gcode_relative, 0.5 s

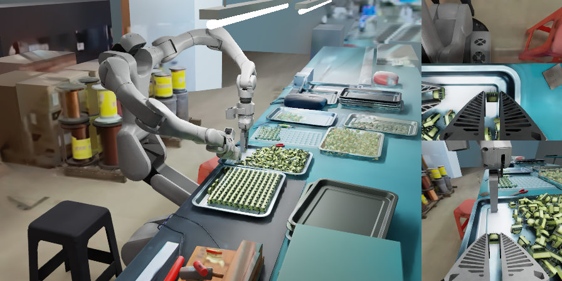R 418 164 16, 1 84 -54, 100 -2 0, 23. L 424 290 18, 0 0 -100, 1 100 0, 31. Camera 945 -1674 800, -31 88 -34, 94 34 0

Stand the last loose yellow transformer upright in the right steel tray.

T1 G91 G1 X0.0 Y0.0 Z0.0 A0.0 B0.0 C0.0 S15.1
T2 G91 G1 X0.9 Y0.3 Z0.1 A0.0 B0.3 C-0.2 S17.4
